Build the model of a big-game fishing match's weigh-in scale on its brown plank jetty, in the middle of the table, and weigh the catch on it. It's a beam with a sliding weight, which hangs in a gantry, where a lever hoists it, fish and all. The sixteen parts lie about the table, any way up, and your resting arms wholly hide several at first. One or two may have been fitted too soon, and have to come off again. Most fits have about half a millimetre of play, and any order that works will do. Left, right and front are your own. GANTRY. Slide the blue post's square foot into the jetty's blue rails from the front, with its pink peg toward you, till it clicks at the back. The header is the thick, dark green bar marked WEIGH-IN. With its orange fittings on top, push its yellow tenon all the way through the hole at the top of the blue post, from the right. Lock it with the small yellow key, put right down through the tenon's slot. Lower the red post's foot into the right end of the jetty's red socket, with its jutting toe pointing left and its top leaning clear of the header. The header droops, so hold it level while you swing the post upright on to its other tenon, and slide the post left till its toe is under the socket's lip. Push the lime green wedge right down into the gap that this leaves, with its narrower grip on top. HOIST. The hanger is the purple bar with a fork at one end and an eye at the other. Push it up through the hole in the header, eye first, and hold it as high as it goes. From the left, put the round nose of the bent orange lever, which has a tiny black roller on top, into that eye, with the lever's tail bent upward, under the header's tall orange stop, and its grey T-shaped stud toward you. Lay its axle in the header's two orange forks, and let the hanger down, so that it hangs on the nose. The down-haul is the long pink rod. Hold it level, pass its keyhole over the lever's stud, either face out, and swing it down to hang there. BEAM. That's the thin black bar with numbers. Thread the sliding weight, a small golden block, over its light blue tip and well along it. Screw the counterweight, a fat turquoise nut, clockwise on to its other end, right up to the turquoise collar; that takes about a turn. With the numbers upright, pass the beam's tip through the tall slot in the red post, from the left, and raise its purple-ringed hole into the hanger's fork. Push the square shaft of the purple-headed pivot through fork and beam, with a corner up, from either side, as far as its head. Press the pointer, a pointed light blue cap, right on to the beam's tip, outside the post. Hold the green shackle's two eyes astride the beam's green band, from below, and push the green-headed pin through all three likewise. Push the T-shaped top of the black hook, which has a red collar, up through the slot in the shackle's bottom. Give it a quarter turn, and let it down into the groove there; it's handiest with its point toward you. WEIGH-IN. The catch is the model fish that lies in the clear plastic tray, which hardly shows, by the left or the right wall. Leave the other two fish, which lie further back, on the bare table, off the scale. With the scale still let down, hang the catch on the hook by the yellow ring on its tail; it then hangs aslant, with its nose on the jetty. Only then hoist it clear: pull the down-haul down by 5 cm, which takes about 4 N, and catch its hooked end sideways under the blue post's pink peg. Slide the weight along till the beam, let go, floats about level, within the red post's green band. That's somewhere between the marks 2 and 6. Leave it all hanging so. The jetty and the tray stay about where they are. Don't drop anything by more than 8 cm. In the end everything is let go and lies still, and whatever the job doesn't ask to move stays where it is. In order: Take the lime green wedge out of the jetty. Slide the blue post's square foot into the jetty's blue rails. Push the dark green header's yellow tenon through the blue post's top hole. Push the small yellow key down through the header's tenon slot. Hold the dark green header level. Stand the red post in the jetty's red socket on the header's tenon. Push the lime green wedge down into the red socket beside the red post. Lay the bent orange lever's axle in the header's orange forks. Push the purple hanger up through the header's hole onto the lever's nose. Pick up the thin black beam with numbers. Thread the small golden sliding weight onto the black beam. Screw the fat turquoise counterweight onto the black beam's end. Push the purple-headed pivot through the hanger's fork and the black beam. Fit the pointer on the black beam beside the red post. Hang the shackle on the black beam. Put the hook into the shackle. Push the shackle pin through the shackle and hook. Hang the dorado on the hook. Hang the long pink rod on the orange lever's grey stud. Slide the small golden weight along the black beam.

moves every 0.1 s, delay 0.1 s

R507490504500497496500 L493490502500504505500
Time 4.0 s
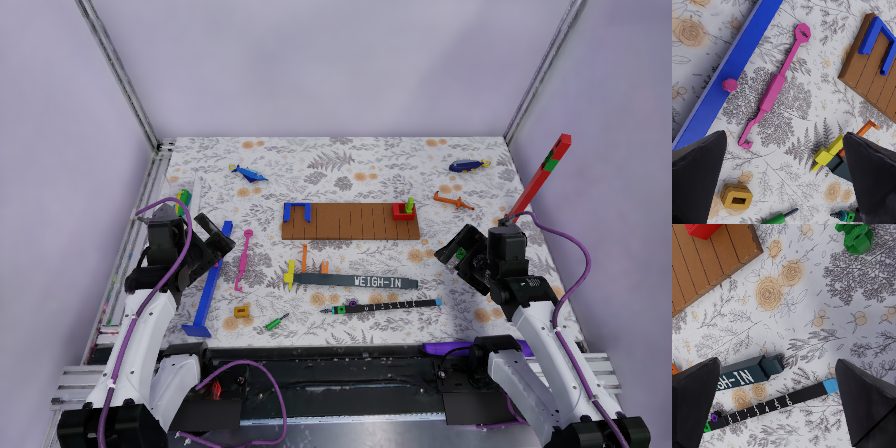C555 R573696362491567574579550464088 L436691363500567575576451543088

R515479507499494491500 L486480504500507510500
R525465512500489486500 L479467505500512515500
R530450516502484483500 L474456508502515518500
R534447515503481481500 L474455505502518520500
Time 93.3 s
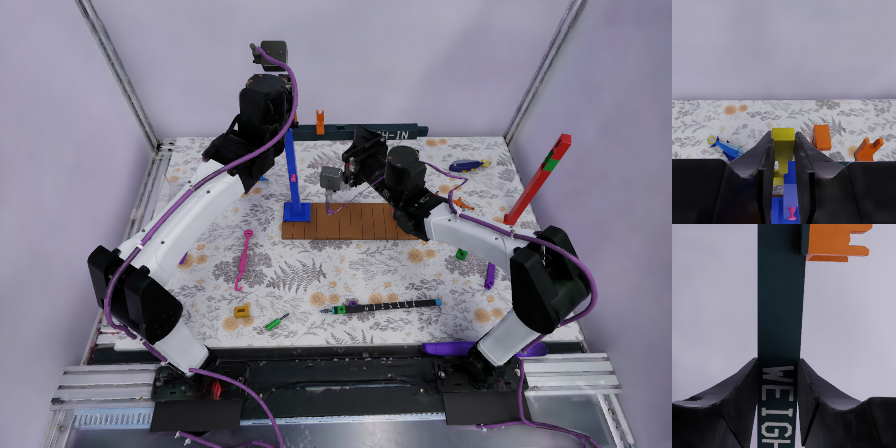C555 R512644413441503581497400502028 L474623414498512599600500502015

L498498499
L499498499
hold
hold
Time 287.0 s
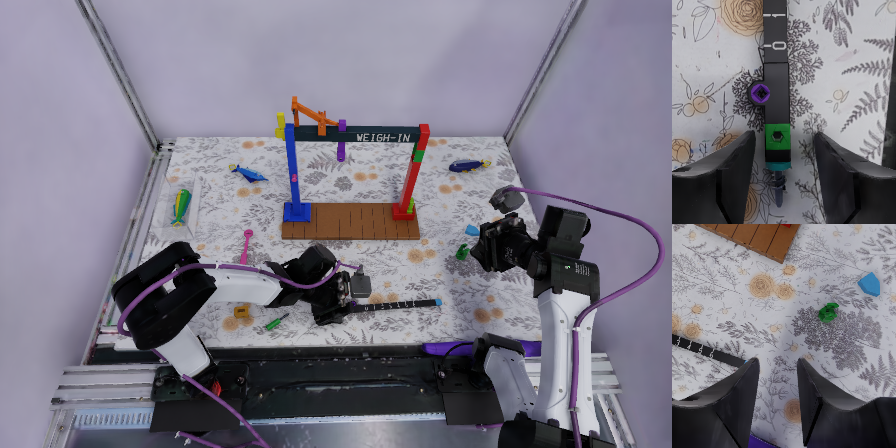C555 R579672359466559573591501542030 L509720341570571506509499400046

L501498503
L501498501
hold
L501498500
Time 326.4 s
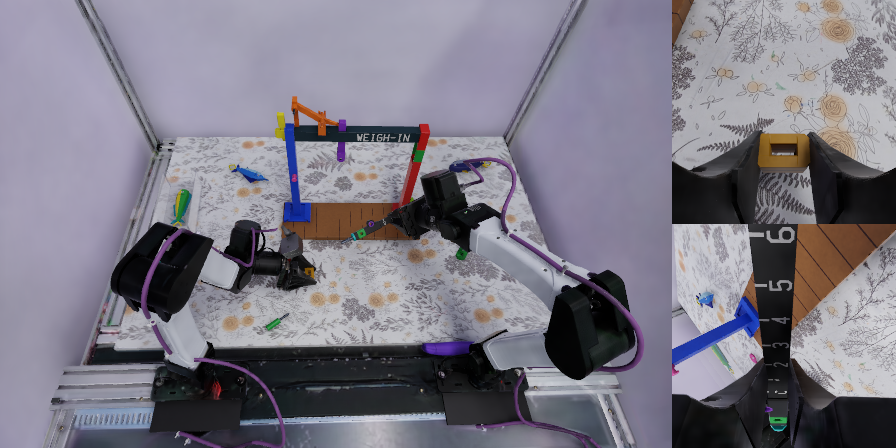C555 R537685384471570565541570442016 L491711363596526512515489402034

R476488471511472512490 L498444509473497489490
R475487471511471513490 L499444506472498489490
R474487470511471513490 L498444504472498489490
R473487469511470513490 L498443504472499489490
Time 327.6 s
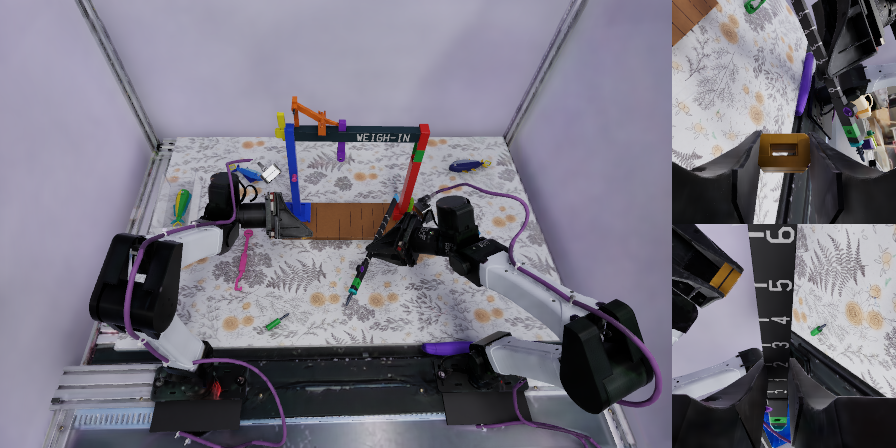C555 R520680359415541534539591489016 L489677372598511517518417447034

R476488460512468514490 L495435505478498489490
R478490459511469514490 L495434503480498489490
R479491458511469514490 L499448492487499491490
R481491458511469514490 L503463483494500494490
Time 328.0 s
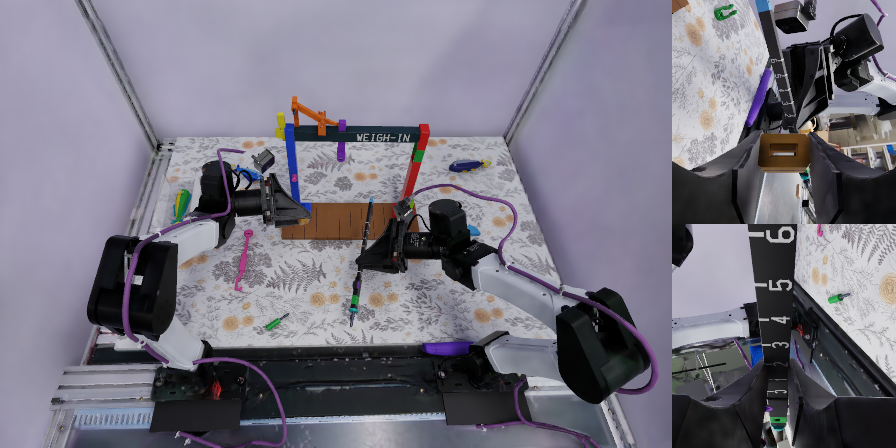C555 R513677350405529513529595504016 L488666374598507519512405472034

R482491458511469514490 L503472483501501496490
R483491458511469514490 L502481487503501497490
R490493468509476512490 L501485493504501498490
R492494470508478511490 L499487497505500498490
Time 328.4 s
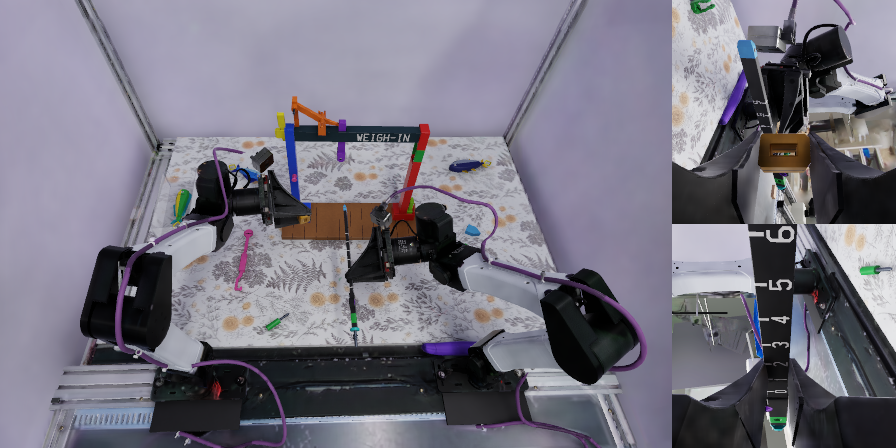C555 R507676340402518490516597516016 L489662371598505518509403476034

R494494473508480510490 L500488497505500499490
R493495472507480509490 L500488497505500499490
R496496477505484507490 L500489497505500499490
R497495481505486507490 L499490498505500499490
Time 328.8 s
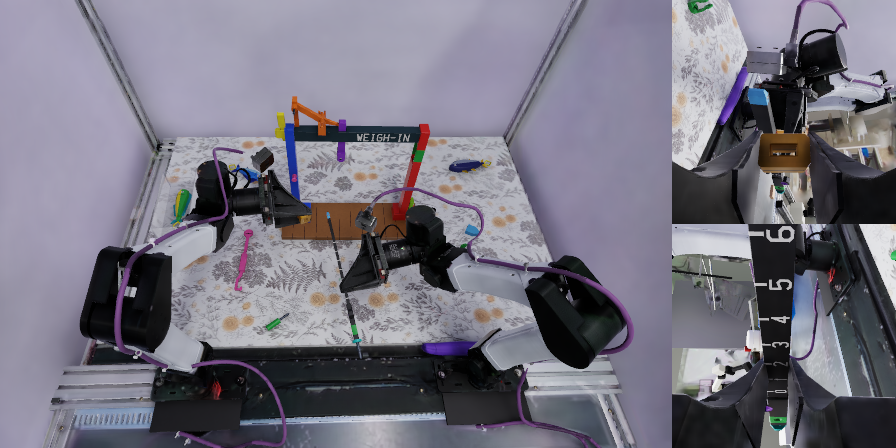C555 R504675334404512476507597522016 L489660371598504519509404474034

R498494483505488507490 L499493499503500499490
R497494483505488507490 L500497500
R497494484504488506490
R498495484504488506490
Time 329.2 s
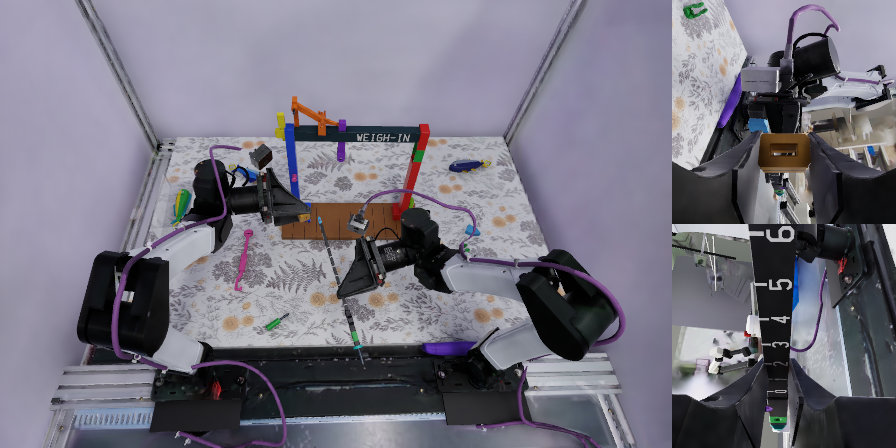C555 R503675331405509469501597526016 L489658370598503519508405471034

R498495485503488505490
R498494487503490505490
R499493490502492504490
R500493494502494503490
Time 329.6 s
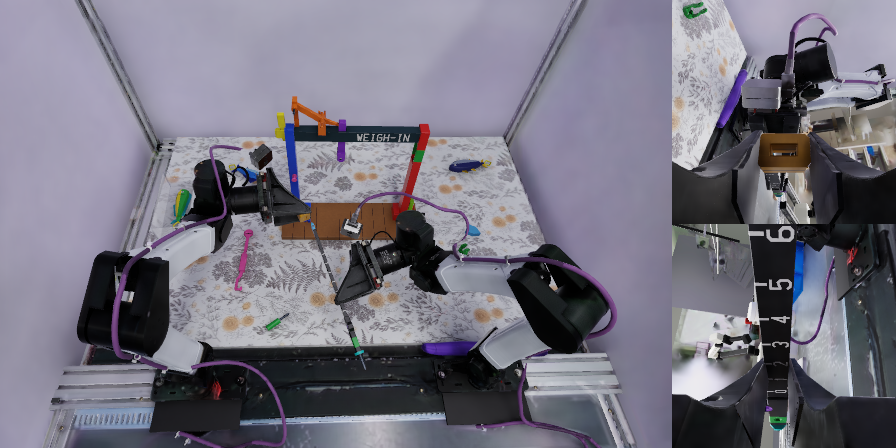C555 R502675328407507463497596527016 L489658370598503519508405471034

R501494495502495503490
R501495496502495502490
R501496496501496502490
R501496496501496501490
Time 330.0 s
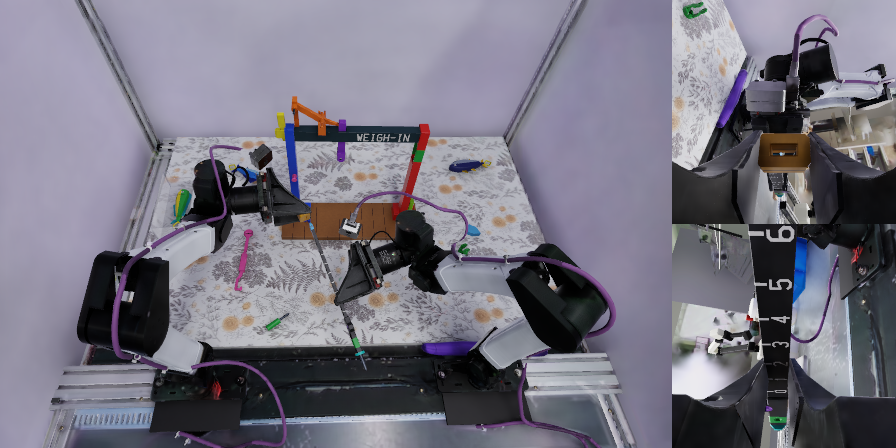C555 R502674328408506461494596528016 L489658370598503519508405471034

R501498497
R501499498
hold
hold
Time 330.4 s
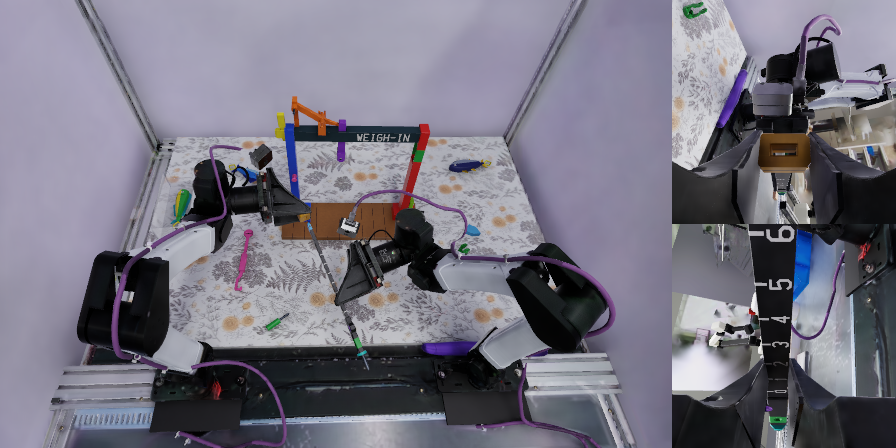C555 R502673327409505459492596528016 L489658370598503519508405471034

hold
hold
hold
hold
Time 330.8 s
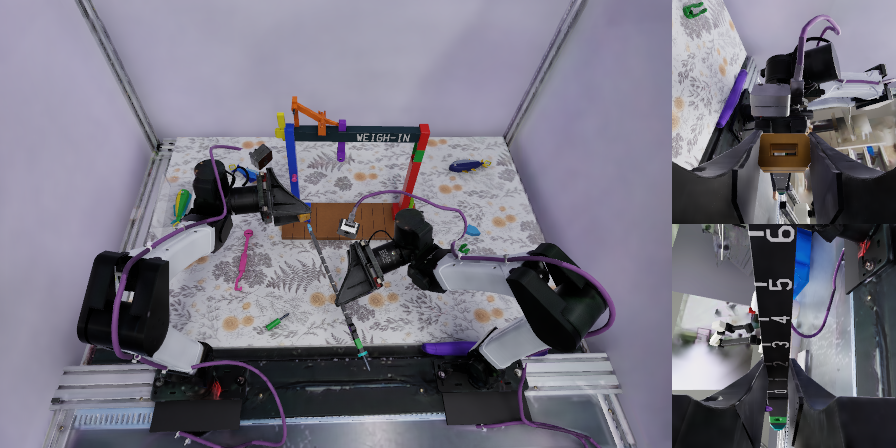C555 R502673327409506458493596528016 L489658370598503519508405471034

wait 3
L501501497
L503502495500502501490
L503502495
L503503493
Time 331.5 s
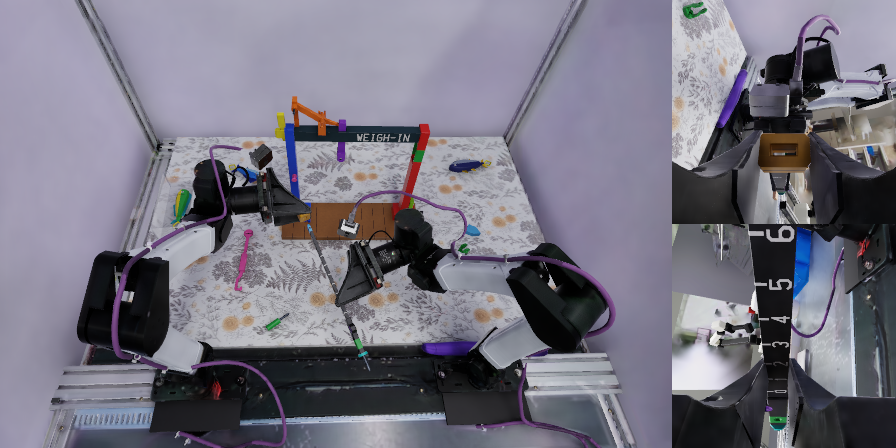C555 R502673327409506458493596528016 L489659370598503518508405471034

L503503491500502501490
L502503492
L501503493
L499503494
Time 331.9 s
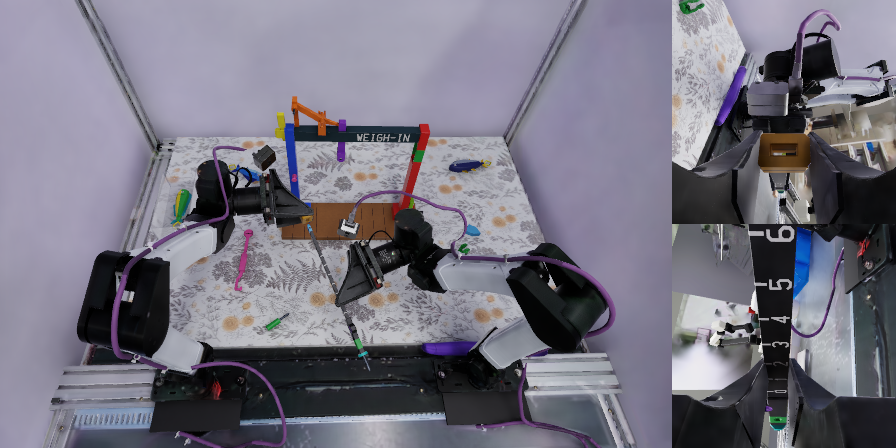C555 R502673327409506458493596528016 L490659369599503517508405471034

L499503494
L499502494
L499502495
L499502496
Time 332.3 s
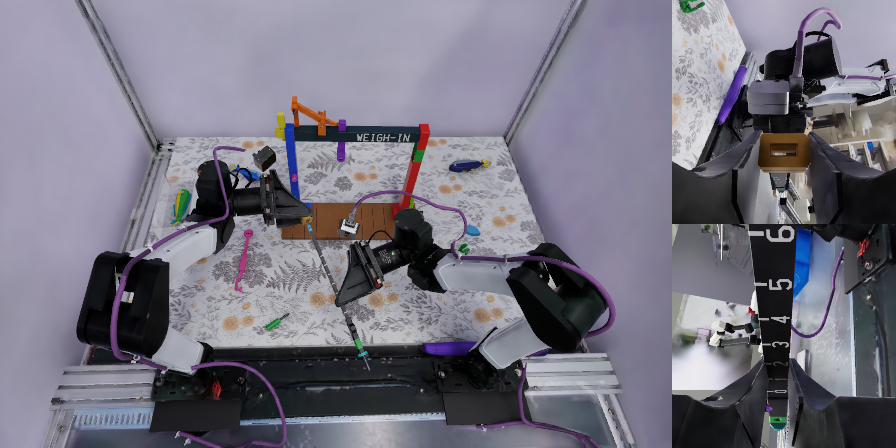C555 R502673327409506459493596528016 L490659368599503517508405471034

L500502497
L500502499
hold
hold
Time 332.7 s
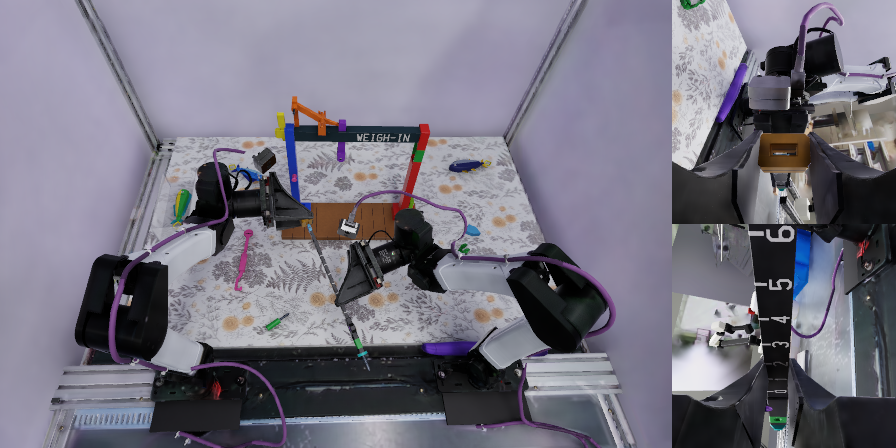C555 R502673327409506459493596528016 L490659368599504517509405471034

hold
hold
L500500500500501499490
L501501500
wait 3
